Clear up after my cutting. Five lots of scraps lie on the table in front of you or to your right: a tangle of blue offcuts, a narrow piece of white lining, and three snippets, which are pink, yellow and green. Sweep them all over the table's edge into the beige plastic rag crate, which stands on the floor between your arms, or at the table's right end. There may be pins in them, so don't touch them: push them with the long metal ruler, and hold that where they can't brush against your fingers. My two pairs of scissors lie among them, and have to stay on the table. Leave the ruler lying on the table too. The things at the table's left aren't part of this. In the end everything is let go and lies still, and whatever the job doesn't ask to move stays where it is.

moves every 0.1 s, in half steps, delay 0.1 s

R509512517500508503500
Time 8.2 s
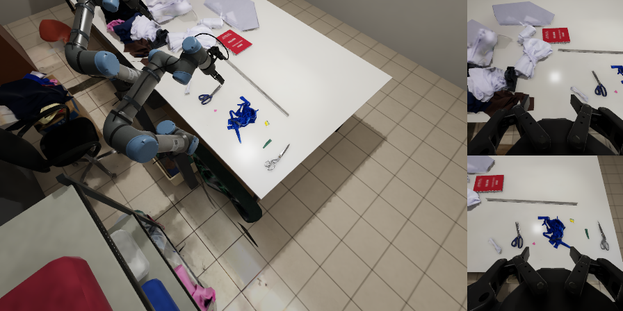C563 R481723481532590530568500427088 L361718615536588532567500426088

R517524532500514506500
R535550565500530511495
R547564584502538515495
R558580605501548520491
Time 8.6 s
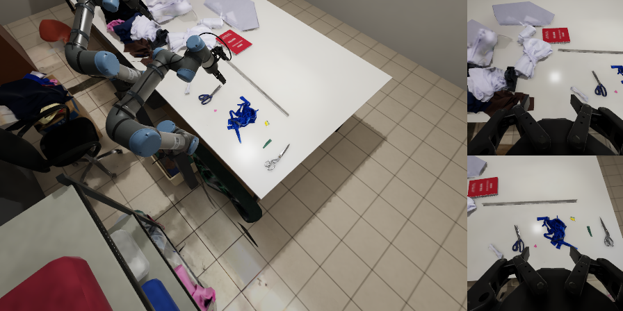C563 R484727487532591527562502421088 L361718615536588532567500426088

R561580611501550520500
R563584615501552520492
R564584614502552518500
R562584612504552520492
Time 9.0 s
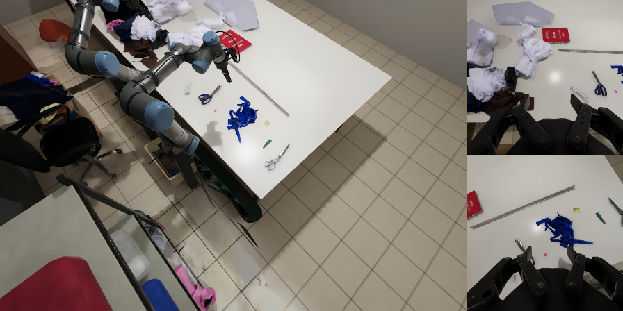C563 R497744509527595517529509405076 L361718615536588532567500426088

R562584612502552521500
R561584614502552521492
R563584615501552520500
R563586615501552520492
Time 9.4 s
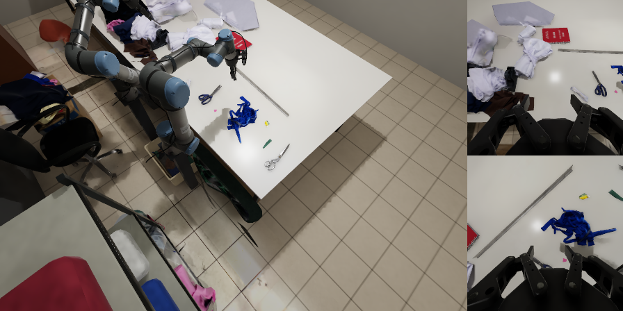C563 R508760530519598511495512401068 L361718615536588532567500426088

R563586615501552520500
R562586612502552521493
R562586612502552521500
R562586612502552521492
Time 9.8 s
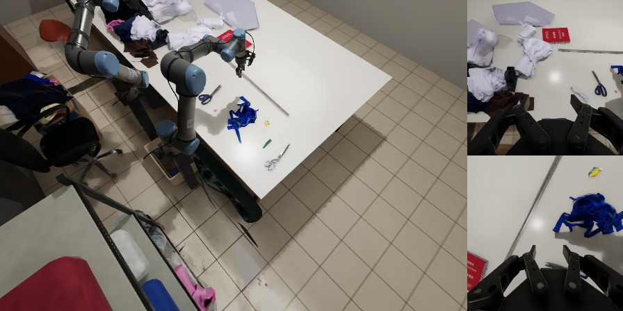C563 R519775551509599507461510408061 L361718615536588532567500426088

R561586614501552520495
R557590607501548520492
R553594598501542517500
R541600576501532514500
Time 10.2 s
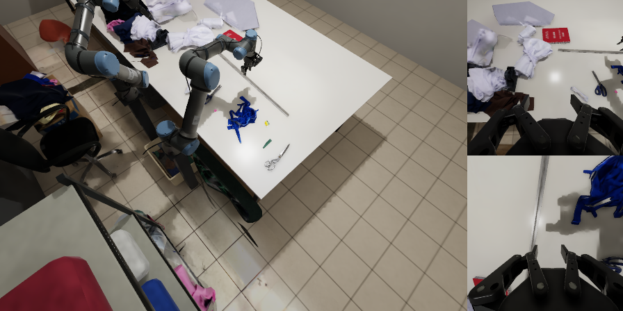C563 R530791571498600507434504425052 L361718615536588532567500426088

R534604561500524508500
R523590540500514506500
R520574532500510503500
R509538517
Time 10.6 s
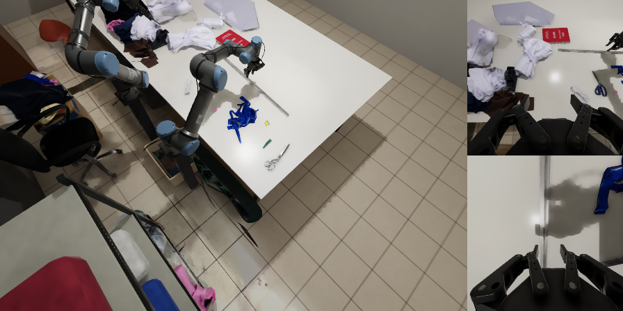C563 R536808582494600508424500435051 L361718615536588532567500426088

R505518507
hold
hold
R504514504
R507528507
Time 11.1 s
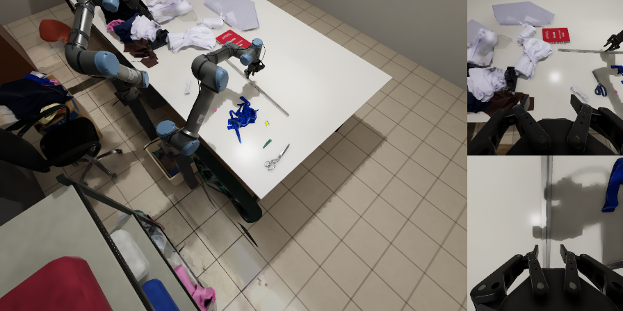C563 R537812583494600508423500437051 L361718615536588532567500426088

R507538507
R504538504
R501536501
R500538500
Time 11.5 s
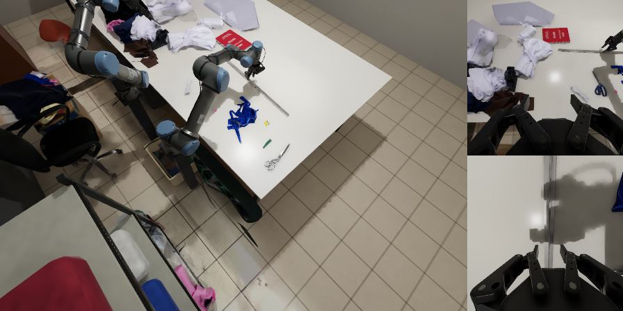C563 R538817584494599508423500437051 L361718615536588532567500426088

R500524497500502500460
R501512499500502500460
R500502497500500500460
R501498501500500500467
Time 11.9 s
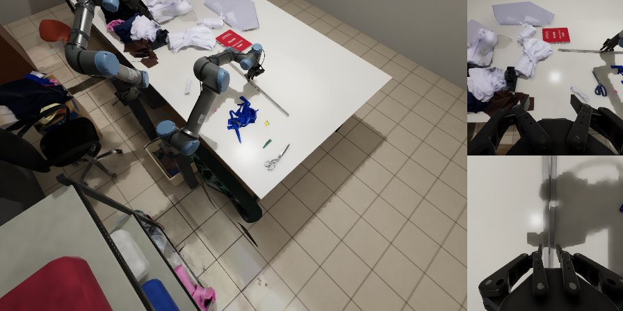C563 R538822584494599508422500437026 L361718615536588532567500426088

R500500500500500500482
R500498500500500500492
hold
hold
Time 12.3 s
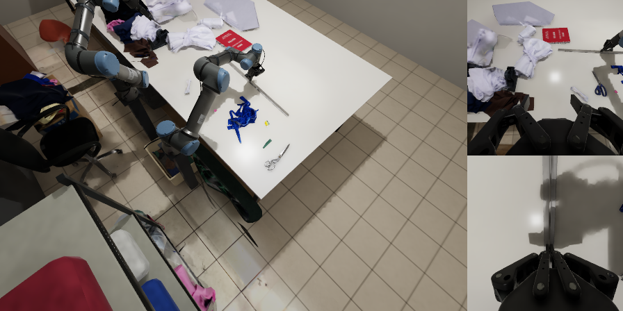C563 R538821584494599508422500437004 L361718615536588532567500426088

hold
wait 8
R501476501
R501454501
R488422492501502501497
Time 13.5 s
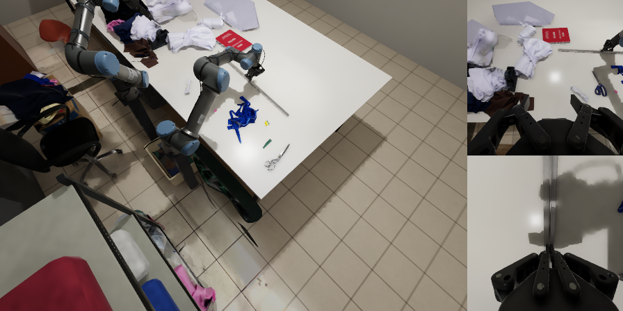C563 R538820584493600507422499437004 L361718615536588532567500426088

R475408483503506500497
R433434452500512500497
R404472430500516500497
R385496413500518500497
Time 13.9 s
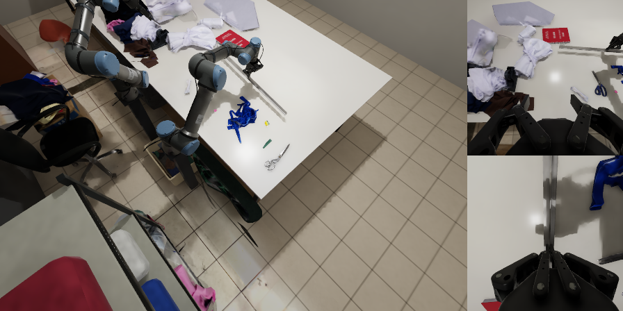C563 R533807580493599508420499440004 L361718615536588532567500426088

R388494412501518499497
R389494411501518499497
R392496408501518499497
R397496402501518499497
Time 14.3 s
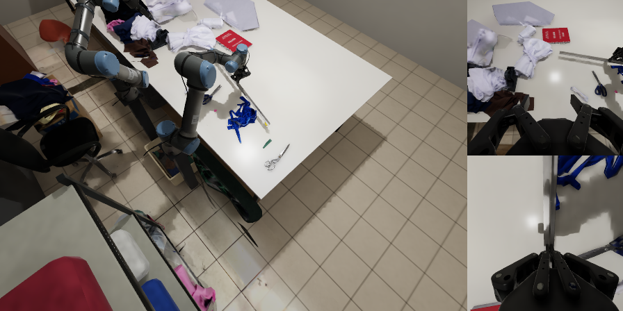C563 R512807563494600508414499449004 L361718615536588532567500426088

R400496399501518499497
R405496393501520499497
R411498390500520500497
R418498383500518500497
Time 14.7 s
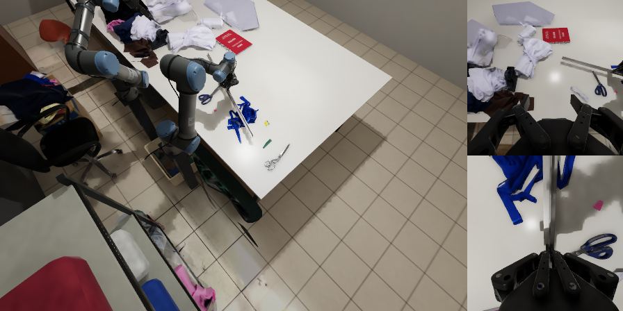C563 R491807541496600509408500461004 L361718615536588532567500426088

R422498381503518500497
R429496377503518500497
R436496375501520499497
R444498372500518500497
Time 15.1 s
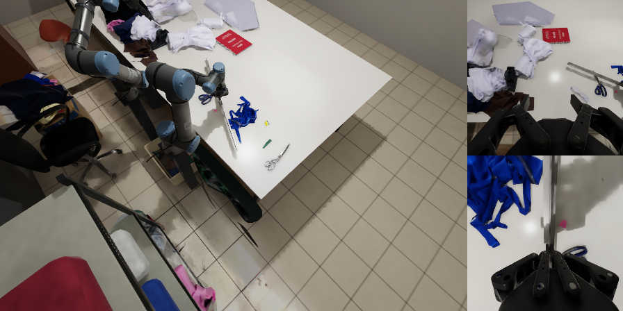C563 R476807518497599510404499472004 L361718615536588532567500426088

R447498369500518500497
R455498366500518500497
R461498363501520499497
R472500360501520499497
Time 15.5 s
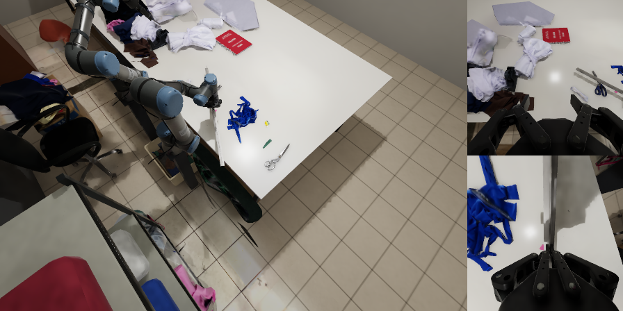C563 R467807493498600510401499483004 L361718615536588532567500426088

R475498359501518499497
R482498358500518500497
R486498356500518500497
R493500355500520500497
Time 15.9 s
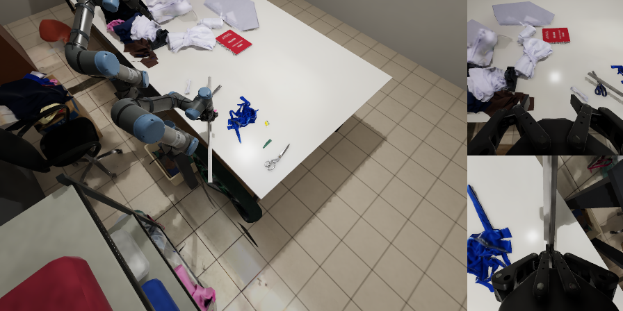C563 R462807467499600510400500495004 L361718615536588532567500426088

R496498357501518499497
R499498357501518499497
R501498357500518500497
R506500358500518500497
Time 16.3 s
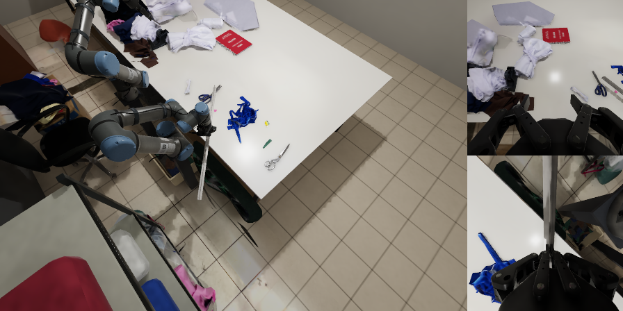C563 R461807440501599510400500507004 L361718615536588532567500426088

R506500361500518500497
R508498391500514500497
R507498419500510500497
R506498462
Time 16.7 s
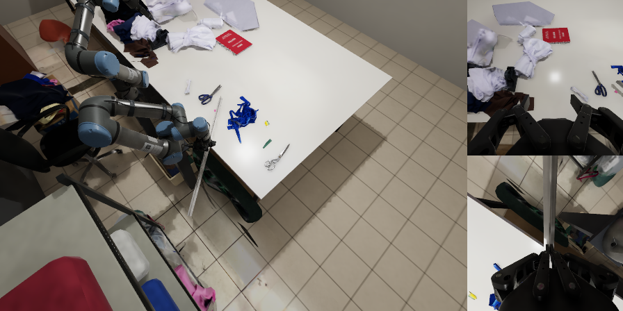C563 R462807417501600510402500517004 L361718615536588532567500426088

R504498484
R504496501
R504496501
R503498503
R503498503
hold
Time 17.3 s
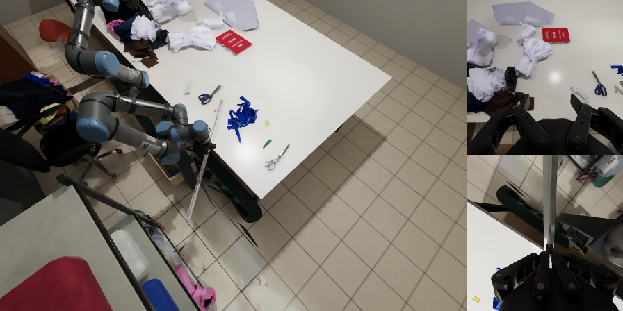C563 R462807413502600510402500518004 L361718615536588532567500426088

hold
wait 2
R500522500
R501546501499500501497
R497568500496500502497
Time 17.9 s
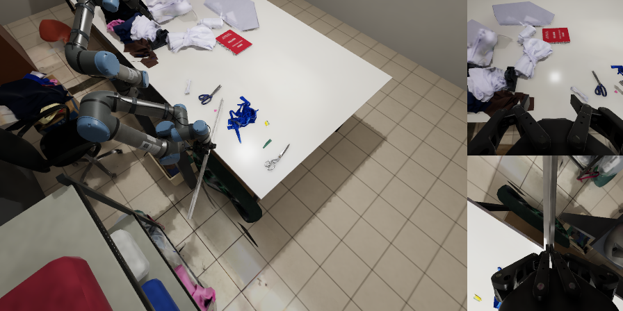C563 R463808413502599510402500518004 L361718615536588532567500426088

R497568500494500503497
R494550497
R493530496
R484512488497496500497
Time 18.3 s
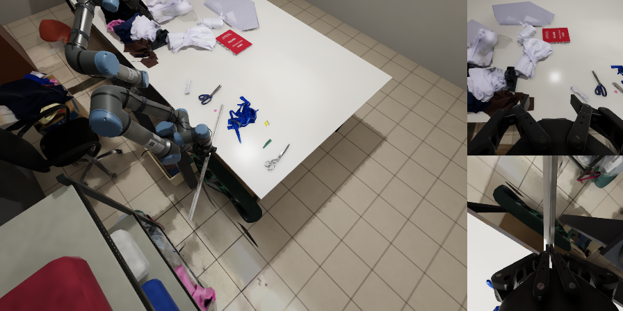C563 R463819413501600508402500519004 L361718615536588532567500426088

R474506481497492500497
R464502475497488500497
R462502473497486500497
R464502472497486500497
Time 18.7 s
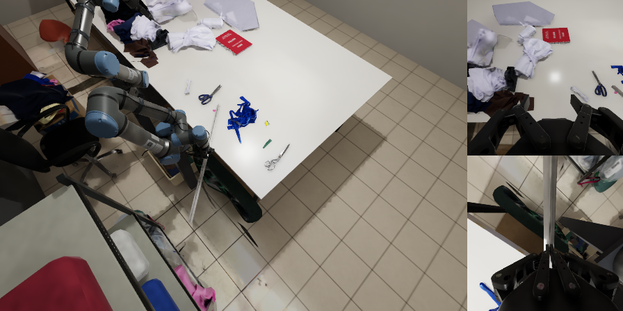C563 R459820411501600507401500515004 L361718615536588532567500426088

R465502470497486500497
R472500471497484500497
R478500471496482502497
R491502483496478502497
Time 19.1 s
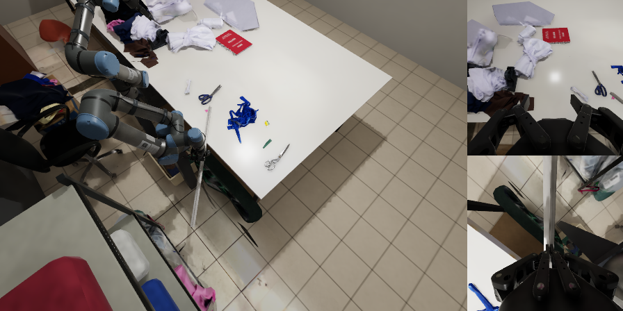C563 R452820405500600505400500504004 L361718615536588532567500426088

R497502494497476500497
R506502514497474500497
R508500527497474500497
R510502539497472500497
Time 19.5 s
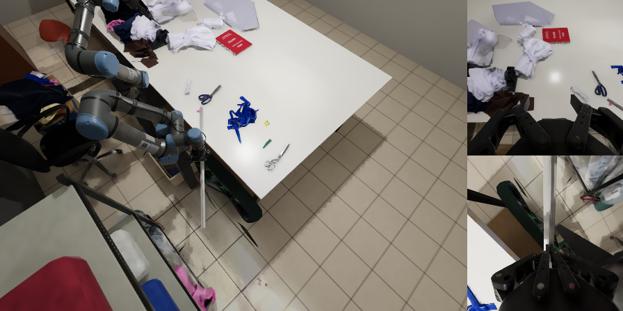C563 R452820404500600503400500491004 L361718615536588532567500426088

R512500543496472499497
R513502548496470499497
R513502548496470499497
R512502549497468500497
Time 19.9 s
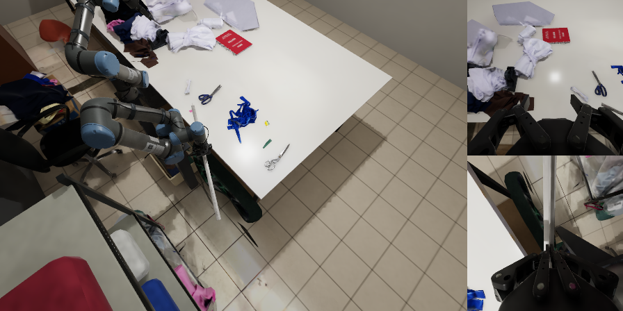C563 R455820413500600500404500471004 L361718615536588532567500426088

R510502551497468500497
R506502552497466500497
R506502552496466499497
R502500557497464497497
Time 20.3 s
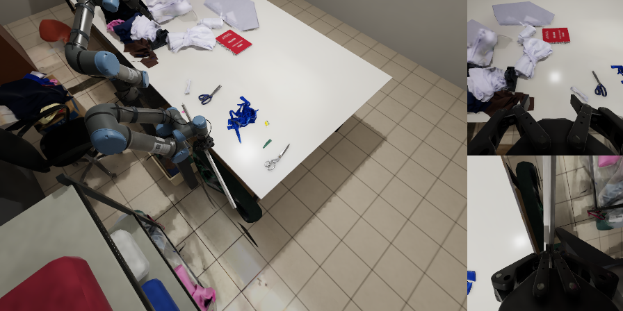C563 R457820423500600499412500452004 L361718615536588532567500426088

R498502561497464497497
R494502557497470497497
R493502548496476499497
R495502526499486499497
